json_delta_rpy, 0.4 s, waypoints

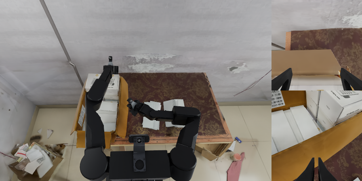R 427 56 294, 50 65 -57, 83 -55 10, 6. L 765 199 301, 61 -2 -79, -3 -100 0, 74. Camera -105 36 1309, 55 -3 -83, -2 -100 2

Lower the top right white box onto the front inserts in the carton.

{"right": {"position": {"x": 12.3, "y": 13.8, "z": -8.0}, "rotation": {"roll": -16.0, "pitch": -0.4, "yaw": 9.5}, "grip": 0.00}, "left": {"position": {"x": -2.0, "y": 0.0, "z": -22.0}, "rotation": {"roll": 0.3, "pitch": -0.2, "yaw": -0.2}, "grip": 0.75}}
